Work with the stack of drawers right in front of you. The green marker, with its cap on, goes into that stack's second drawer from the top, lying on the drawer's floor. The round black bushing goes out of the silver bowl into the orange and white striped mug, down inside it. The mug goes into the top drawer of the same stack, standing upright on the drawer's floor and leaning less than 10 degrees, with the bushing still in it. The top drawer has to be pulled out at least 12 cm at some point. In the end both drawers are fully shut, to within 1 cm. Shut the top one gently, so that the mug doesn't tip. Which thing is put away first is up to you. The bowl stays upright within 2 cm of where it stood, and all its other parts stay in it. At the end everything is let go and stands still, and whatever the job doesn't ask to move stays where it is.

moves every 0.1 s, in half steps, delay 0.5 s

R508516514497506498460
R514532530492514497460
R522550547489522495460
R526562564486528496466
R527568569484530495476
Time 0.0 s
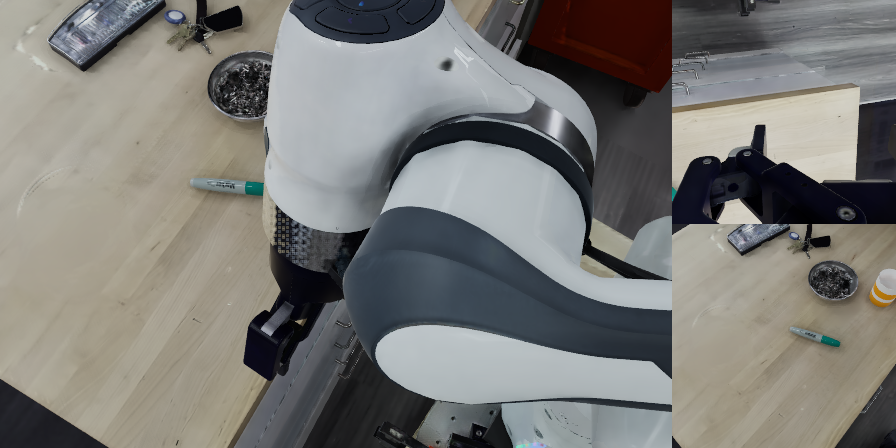C563 R492636290489598485446481418088e614564264

R519550552488524497486
R519550552488524497500
R518552554487524499500
R523562562485528498500
R518548549487522499500
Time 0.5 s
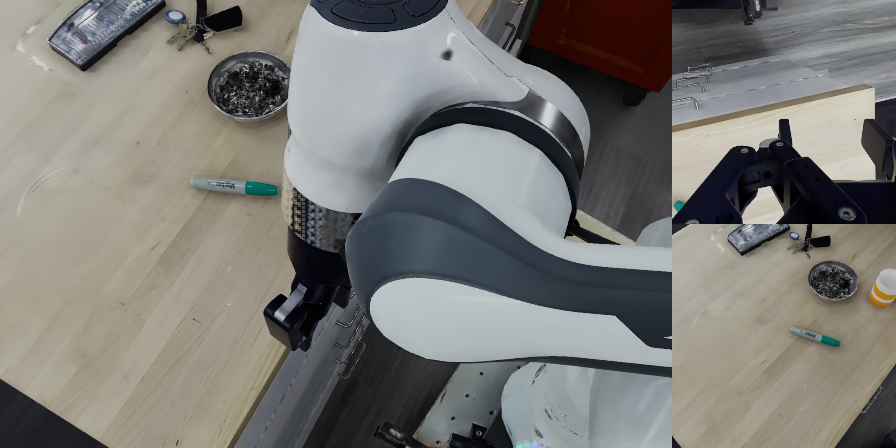C563 R496646298490597480436478427044e613563264

R519552552487524499500
R518554554485524498500
R523562562483528497500
R517550548487520499500
R517552551487522499500
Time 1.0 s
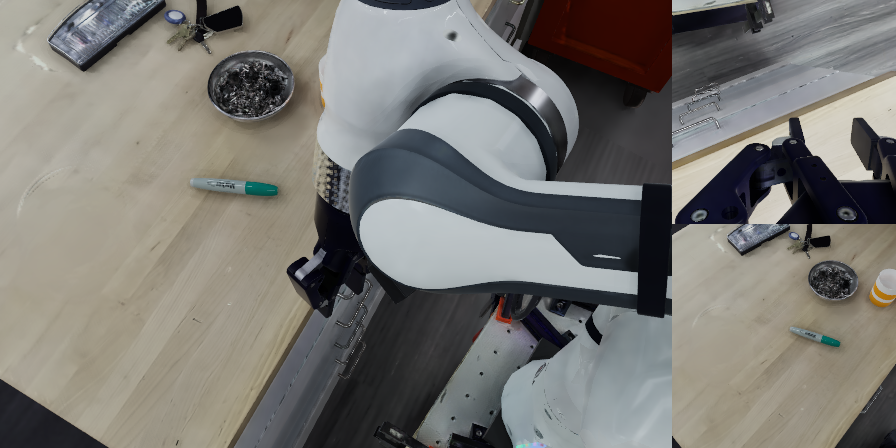C563 R501656307489596474425475439041e608560265

R518556554485522498500
R523564562484526499500
R516550550487520499500
R517556551487522499500
R517560551487526499500
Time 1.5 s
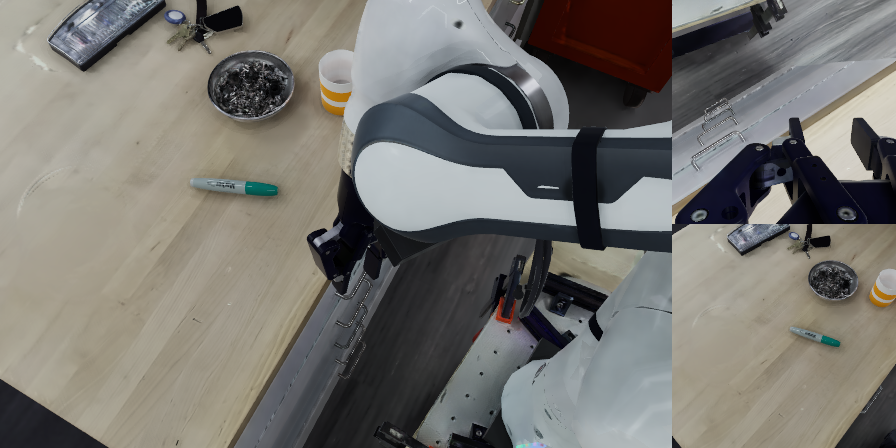C563 R505664315488595470417474451041e602557268

R519564557486528500500
R522572559486530500500
R525580558486532500500
R522574552487528501500
R521580549489530502500
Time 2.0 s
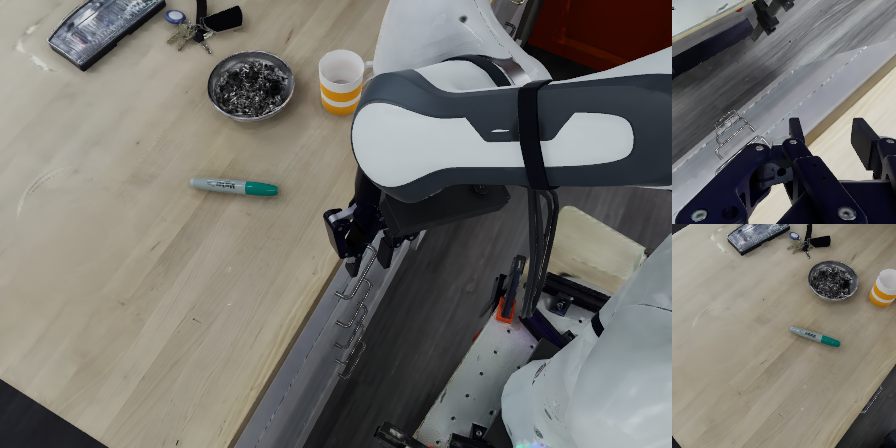C563 R509675325485592464409473468041e592553275

R519584548491534504500
R517572541492530502500
R519578538494532501500
R518584535496534502500
R514568530498528503500
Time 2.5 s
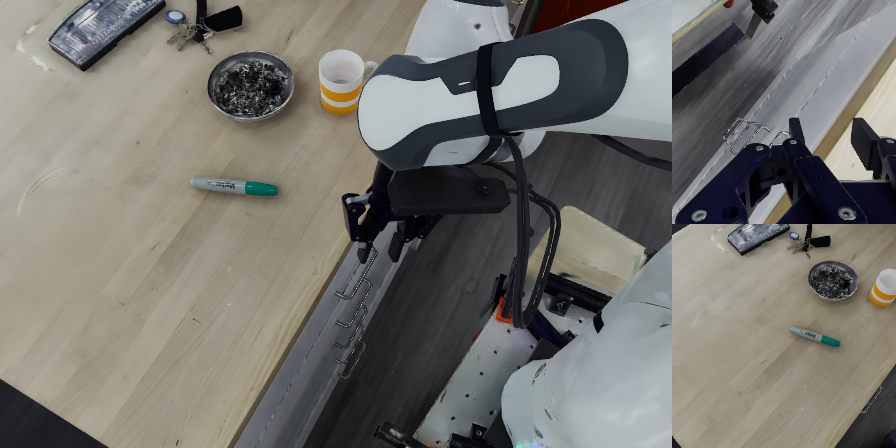C563 R513687332478589461405471486041e582550285

R518578528496530502500
R518584528498534503500
R513570527498528503500
R516576531499528502500
R513574532499526502500
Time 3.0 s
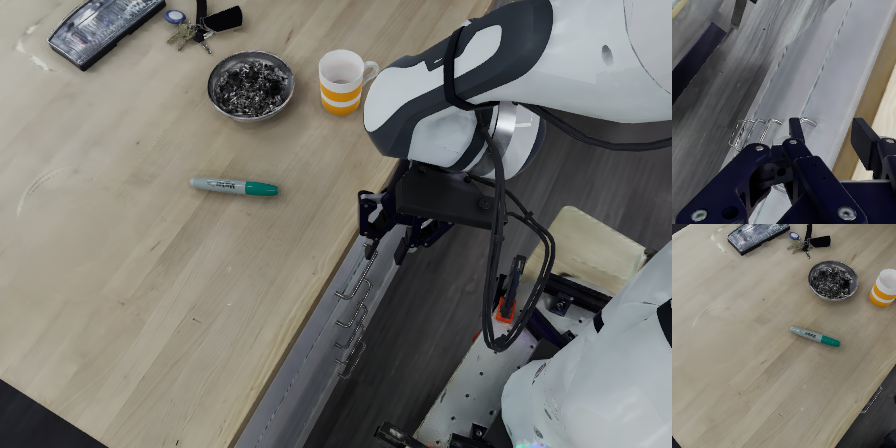C563 R517702337468587463405469510041e570551297

R512570534499526502500
R512554529500518500500
R512548529500516500500
R508542529501516503500
R506536528502516504500
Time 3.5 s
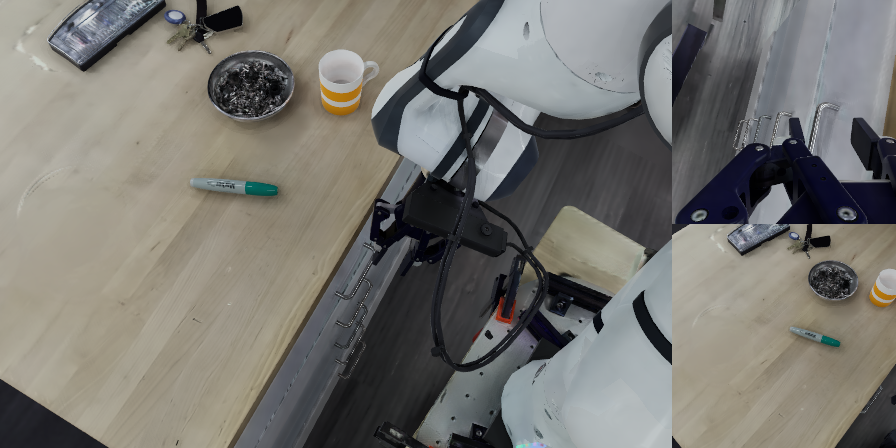C563 R519712339459585468410467527041e559554306

R507532523502514504500
R503528521500512504500
R501526517500510504500
R497524517500510504500
R498522515501510506500
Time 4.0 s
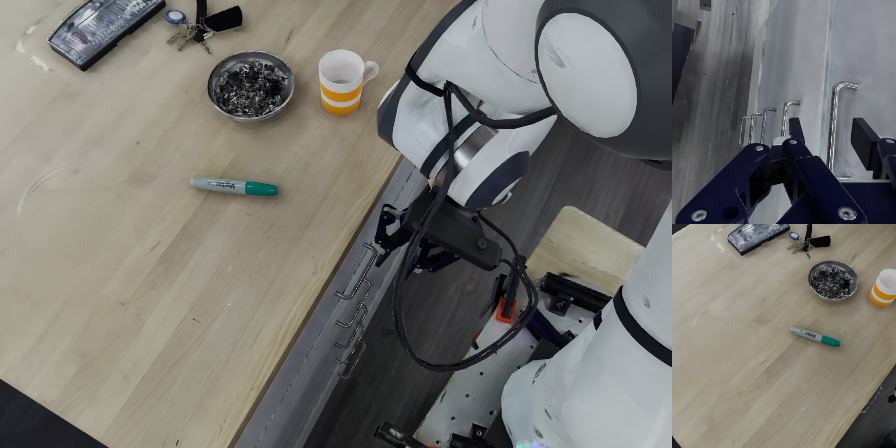C563 R521722342456586472413468538041e550558314

R496520514501508506500
R495514511501506506500
R494508510501504506500
R492504509501502506500
R492502509
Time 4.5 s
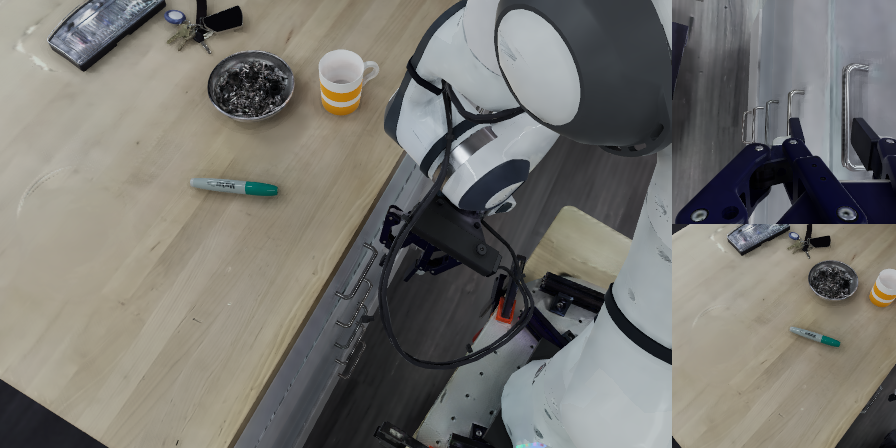C563 R522725343455586475416468543041e547561318

R492500509
R492500509
R495500508
R497502505
hold
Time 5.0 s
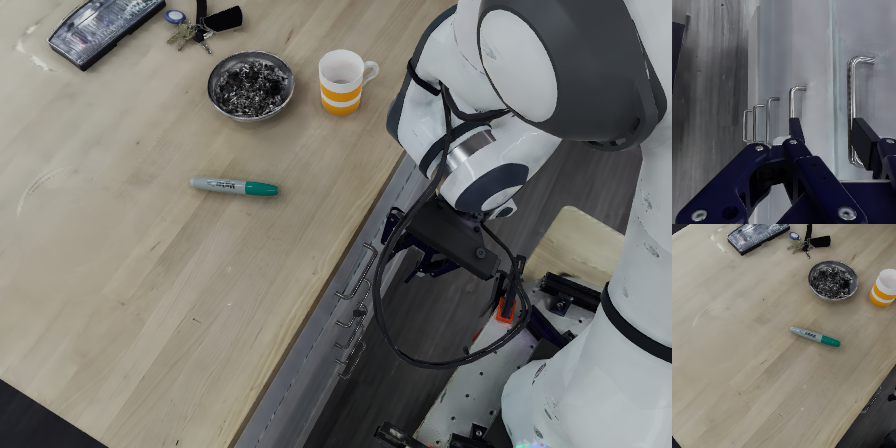C563 R522727344454586476416468545041e546562320

hold
hold
hold
hold
hold
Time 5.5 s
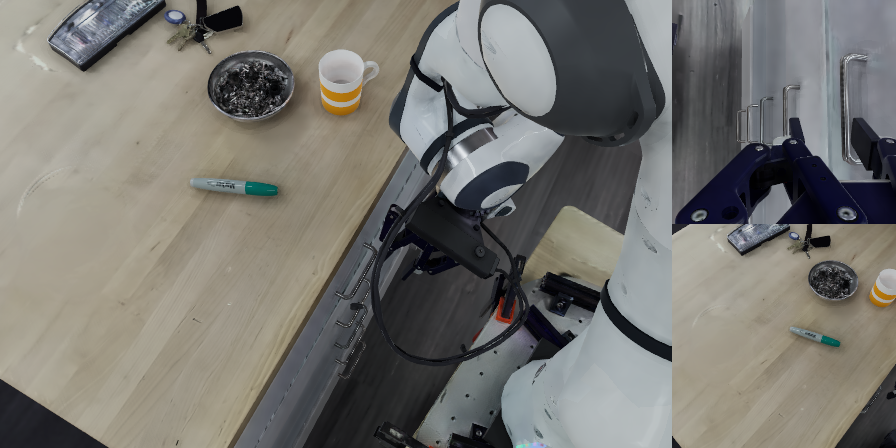C563 R522727345452585476418466545041e546563321

R492504505503500502500
R483510508506502506500
R466520516512502510500
R456532522518502513500
R466542516512502510500
R481552512507500504500
R496558507
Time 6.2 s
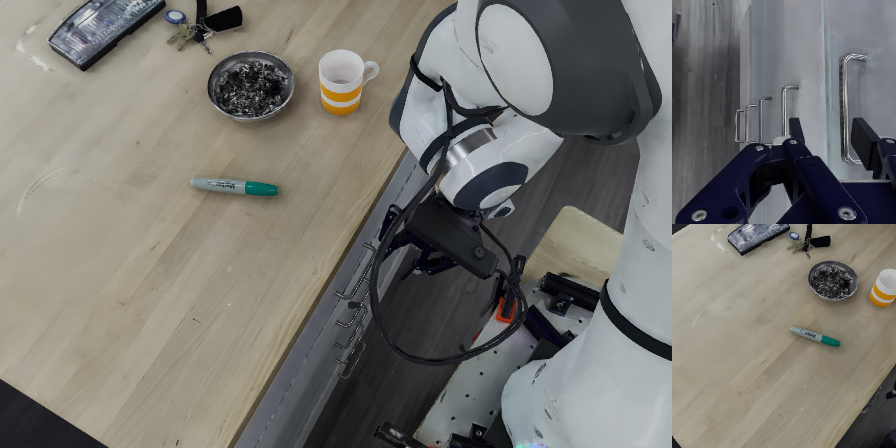C563 R520727345451584478418464545041e545564322

R500562507
R509548501
R515532498
R532516487
R545506481499500497500
